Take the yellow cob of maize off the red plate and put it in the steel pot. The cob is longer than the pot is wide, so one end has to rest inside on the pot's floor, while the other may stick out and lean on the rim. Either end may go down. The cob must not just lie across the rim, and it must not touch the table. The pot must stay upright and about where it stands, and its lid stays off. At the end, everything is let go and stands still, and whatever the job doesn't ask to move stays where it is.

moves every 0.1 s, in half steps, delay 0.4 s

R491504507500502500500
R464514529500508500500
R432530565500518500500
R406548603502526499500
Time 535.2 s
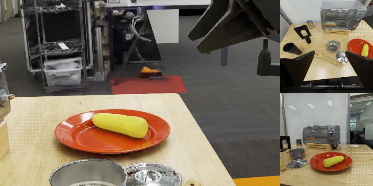C517 R517525381425566500501501600087

R393566639503532500500
R397586672503536500500
R414604700500538500500
R439618712502538499500
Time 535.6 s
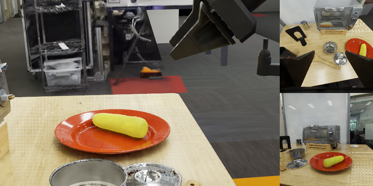C517 R505531393426566509512500599087

R468622713502536499500
R495618696502534499500
R513606666501528502500
R520584627501522502500
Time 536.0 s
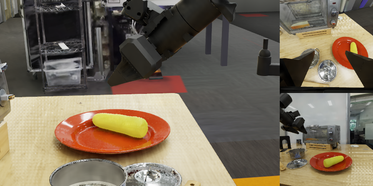C517 R488552431431567528537499593087

R517552576500514500500
R507520531
R499500506
R497494500
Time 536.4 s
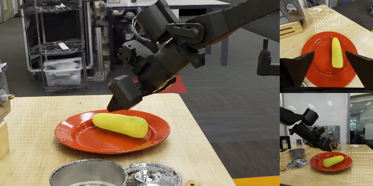C517 R491576467440568543556498583087

hold
R497496500
hold
hold
